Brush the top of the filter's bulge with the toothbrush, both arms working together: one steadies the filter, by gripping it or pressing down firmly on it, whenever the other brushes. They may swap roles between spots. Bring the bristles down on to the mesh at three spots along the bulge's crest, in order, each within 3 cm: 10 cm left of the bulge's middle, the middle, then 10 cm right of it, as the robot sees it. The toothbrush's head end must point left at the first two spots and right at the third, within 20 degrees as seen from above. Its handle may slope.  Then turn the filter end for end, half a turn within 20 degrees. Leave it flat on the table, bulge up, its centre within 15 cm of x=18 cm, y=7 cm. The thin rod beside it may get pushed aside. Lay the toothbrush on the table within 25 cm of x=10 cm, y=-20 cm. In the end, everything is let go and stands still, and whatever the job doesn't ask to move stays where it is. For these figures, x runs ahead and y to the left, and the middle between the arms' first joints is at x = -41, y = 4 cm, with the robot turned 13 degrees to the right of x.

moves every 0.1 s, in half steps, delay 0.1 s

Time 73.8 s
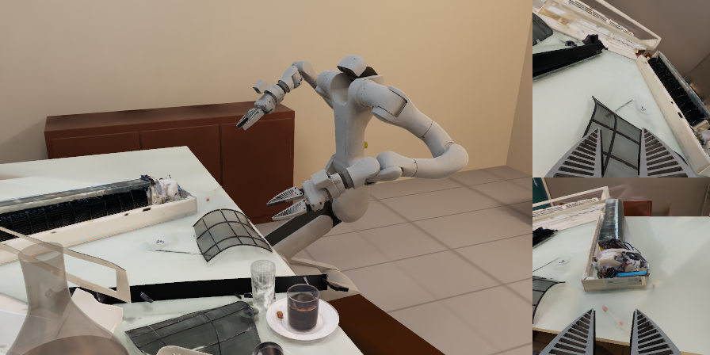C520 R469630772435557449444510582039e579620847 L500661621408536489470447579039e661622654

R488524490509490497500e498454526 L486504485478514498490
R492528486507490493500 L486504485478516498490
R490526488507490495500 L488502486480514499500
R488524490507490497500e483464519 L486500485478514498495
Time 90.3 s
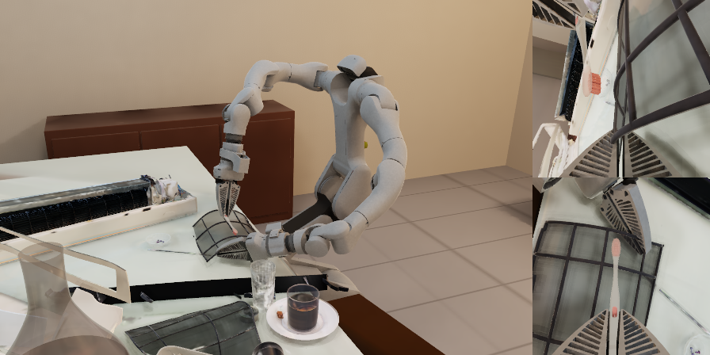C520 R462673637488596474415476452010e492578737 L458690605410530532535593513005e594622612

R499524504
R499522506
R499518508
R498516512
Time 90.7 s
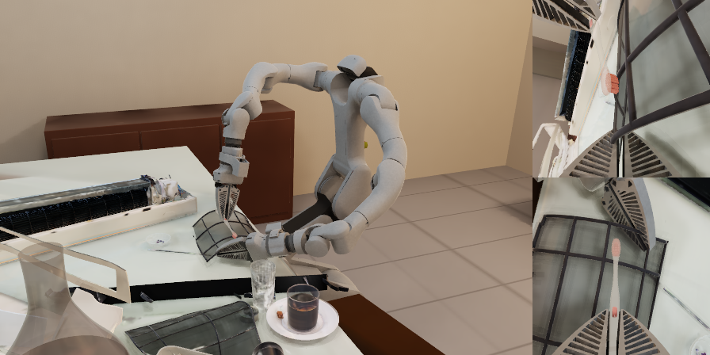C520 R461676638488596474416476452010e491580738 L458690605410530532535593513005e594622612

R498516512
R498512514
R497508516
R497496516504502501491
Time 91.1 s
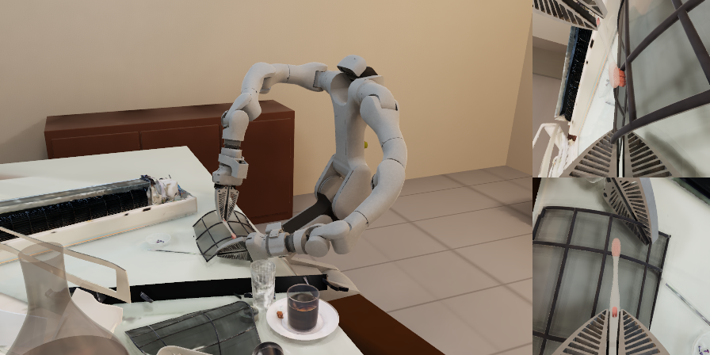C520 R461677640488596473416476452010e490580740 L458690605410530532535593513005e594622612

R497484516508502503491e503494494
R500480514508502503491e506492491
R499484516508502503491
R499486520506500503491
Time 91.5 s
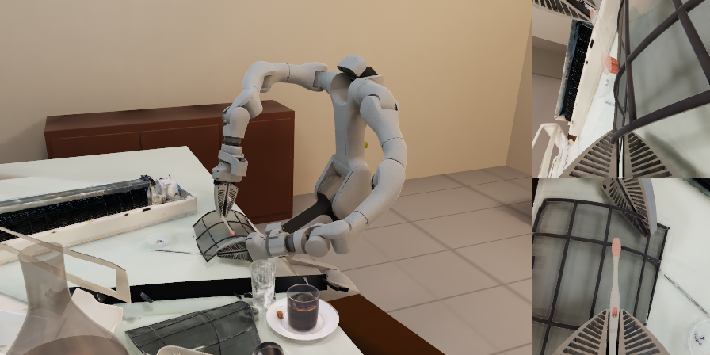C520 R460674644485596479416476452010e490578740 L458690605410530532535593513005e594622612

R494488521504500501491
R489494527
R491498529504500501491
R491500529
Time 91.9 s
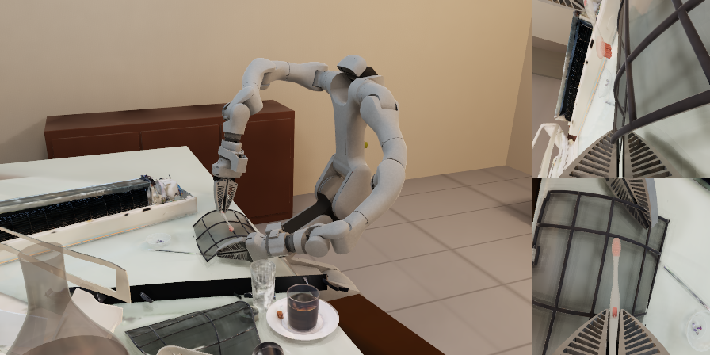C520 R458672648484597481416476451010e489576743 L458690605410530532535593513005e594622612

R491500527
R491500529
R491500529502502500491
R489502527
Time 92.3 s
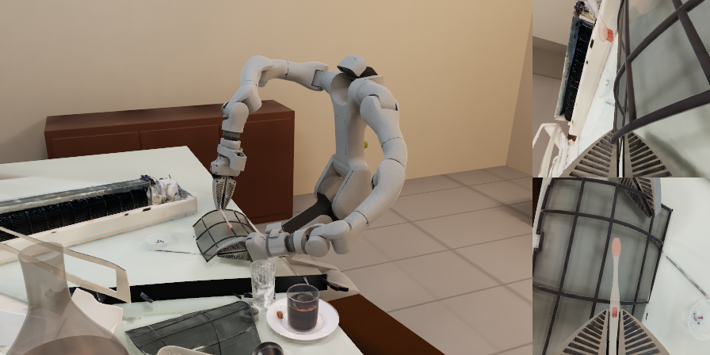C520 R457672653484597481416476451010e487574746 L458690605410530532535593513005e594622612

R491502527
R491504529502500500491
R491508529
R492512525
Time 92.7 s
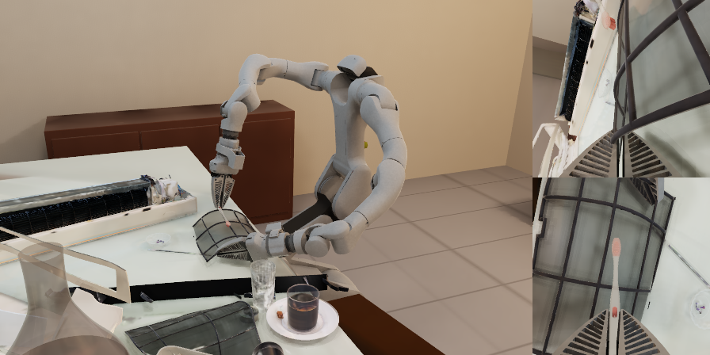C520 R455673658483597482416476451010e485573750 L458690605410530532535593513005e594622612

R492514523
R496512513
R500514510
R501516508
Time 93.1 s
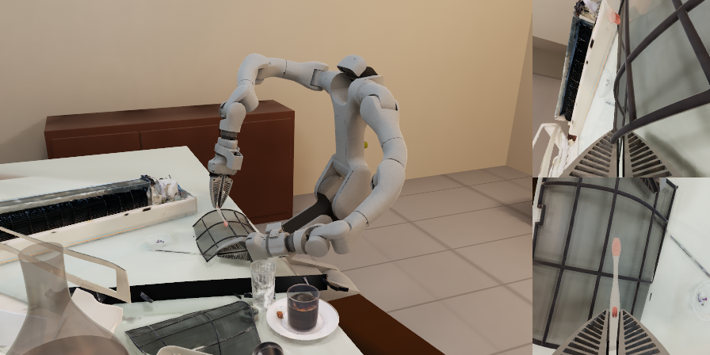C520 R453674661482597482416476451010e483573753 L458690605410530532535593513005e594622612

R500516512
R500516514
R499514516
R501512516
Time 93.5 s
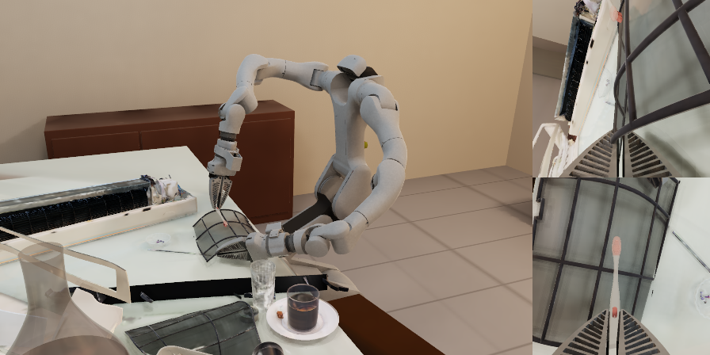C520 R452676663482597482416476451010e483574755 L458690605410530532535593513005e594622612

R502510512
R503502507504486501491
R504494503506470503491
R506486499505464505491
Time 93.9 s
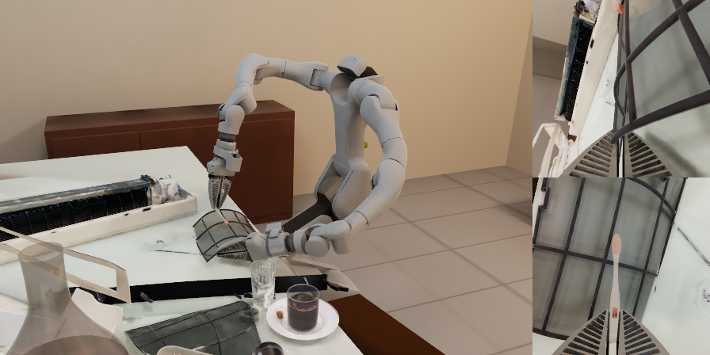C520 R452676664483597482424476440010e482572757 L458690605410530532535593513005e594622612

R502482498505462507491
R504484499505462505491
R505484497505464505491
R504484499505464505491
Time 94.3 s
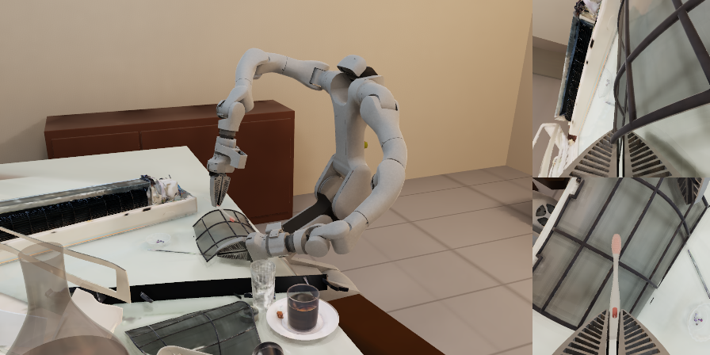C520 R452673664483597481441475423010e482567759 L458690605410530532535593513005e594622612

R506486499505464505491
R504492501504478503491
R504498503502494500491
R501500504
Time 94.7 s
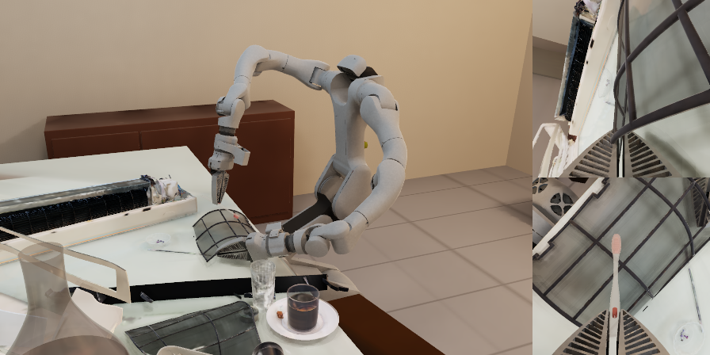C520 R453671663484597481455475414010e482565760 L458690605410530532535593513005e594622612

R501502504
R501502504
R501502504
R501502504
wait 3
R502496498504484503491
R503490494505468507491
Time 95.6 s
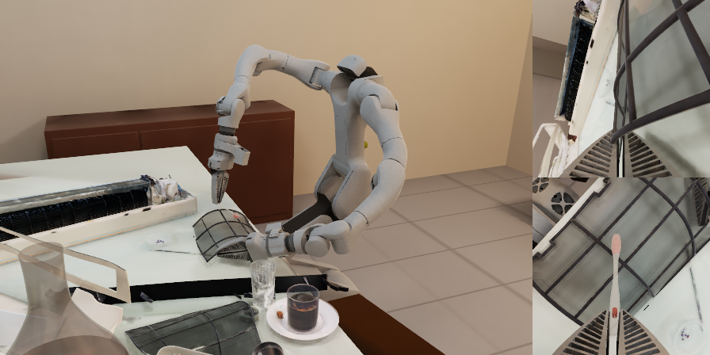C520 R453671664484597482458477412010e482564760 L458690605410530532535593513005e594622612

R504486490505460507491
R506486491505460507491
R504488490505462507491
R504488490505462507491
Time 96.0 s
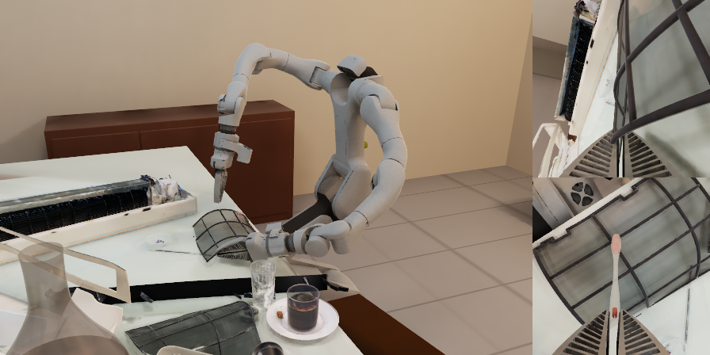C520 R454669662484597481485479403010e482563760 L458690605410530532535593513005e594622612

R506488491505462507491
R506490491505462507491
R506492491505462509491
R508492489505462509491
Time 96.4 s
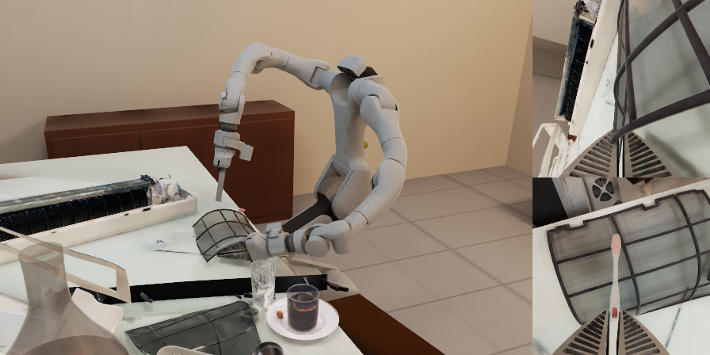C520 R455667661484597480513483402010e483562758 L458690605410530532535593513005e594622612

R509490485503460507491
R509492485503460507491
R508496487505462507491
R510496488505462507491
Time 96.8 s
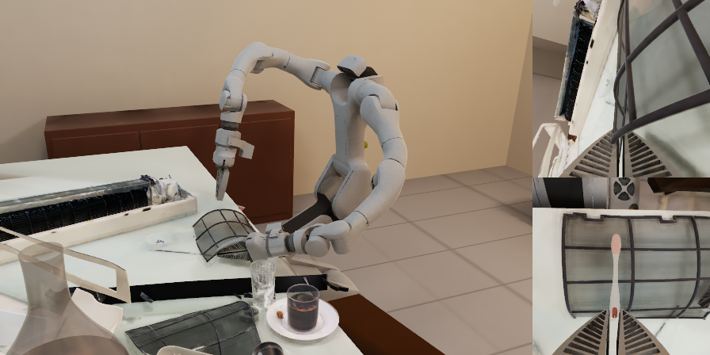C520 R456665659484596479544488411010e484562755 L458690605410530532535593513005e594622612

R513498486505460507491
R515498486505460507491
R517500485505462507491
R517500485505462505491
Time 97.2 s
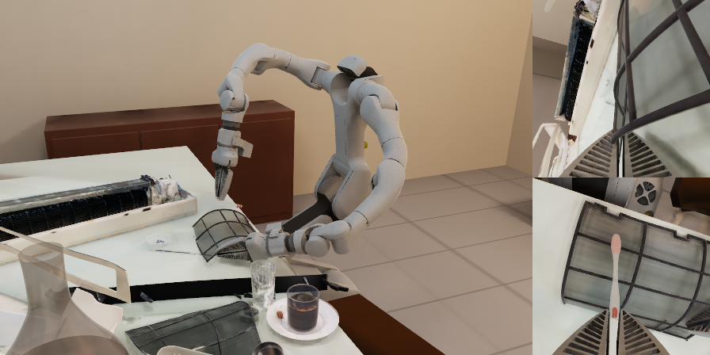C520 R457665657483596478565494424010e486562751 L458690605410530532535593513005e594622612

R517500485505462505491
R516502487505462507491
R516504487505462507491
R516506489505462505491
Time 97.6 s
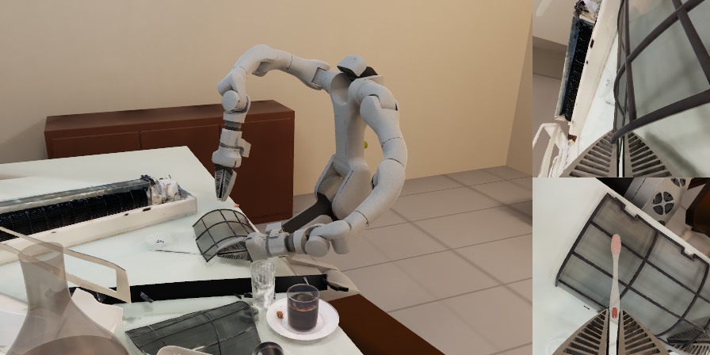C520 R458664654484596477583501445010e488563747 L458690605410530532535593513005e594622612

R516506489505462505491
R518508489505462507491
R518508491505462507491
R518510491505462505491
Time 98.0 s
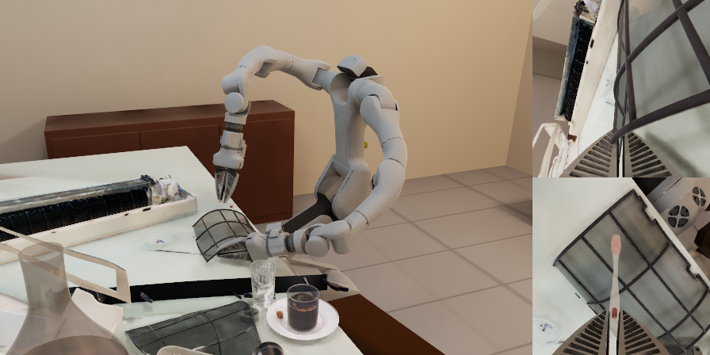C520 R460666651484596476595508470010e490563743 L458690605410530532535593513005e594622612

R516508491505462507491
R516508491505462507491
R512508490505462507491
R510510491505462507491
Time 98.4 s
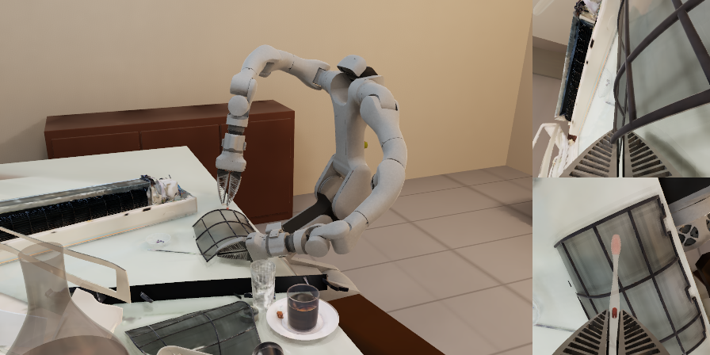C520 R462668650485596476599515498010e491562742 L458690605410530532535593513005e594622612

R510510490503462509491
R510508491503462509491
R509510493505462507491
R505510493505462509491
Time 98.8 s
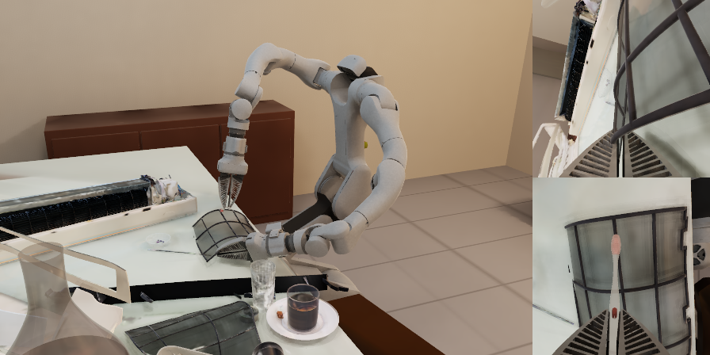C520 R463670649486596475595520525010e491560742 L458690605410530532535593513005e594622612

R508510491501478504491
R509510493e494516501
R505514495e494524497
R505518497
